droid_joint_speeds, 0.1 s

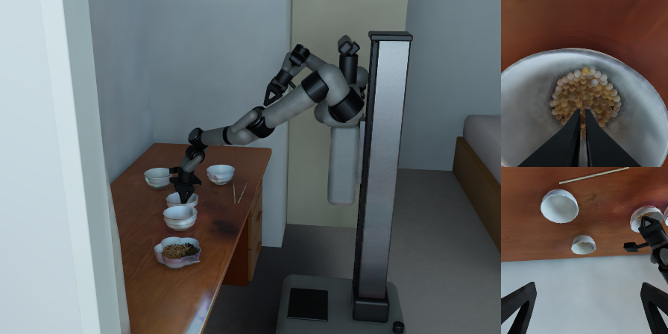R joints 51 82 116 -136 28 -66 -91, 272 -240 370, 55 7 -83, -1 100 8, 89. L joints -49 -12 -46 -37 -1 61 -35, 555 12 42, 14 -3 -99, -78 -61 -9, 4. Camera 70 1790 845, 12 -93 -34, -99 -13 0

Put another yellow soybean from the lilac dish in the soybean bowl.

[0.00, 0.00, 0.00, 0.00, 0.00, 0.00, 0.00, 0.01, 0.00, -0.08, 0.06, 0.11, -0.13, 0.00, -0.06, 0.88]
